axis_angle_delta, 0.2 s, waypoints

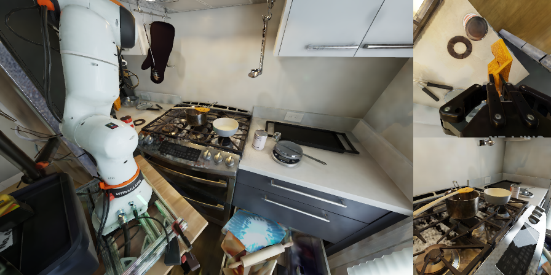R 236 656 306, -10 34 -93, -88 40 24, 13. Camera -13 -456 570, 58 56 -59, 68 -73 -2

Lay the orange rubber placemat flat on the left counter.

position: -1.8 3.7 -1.6; rotation: -0.61 -0.31 0.73 2.5; gripper: 0.0
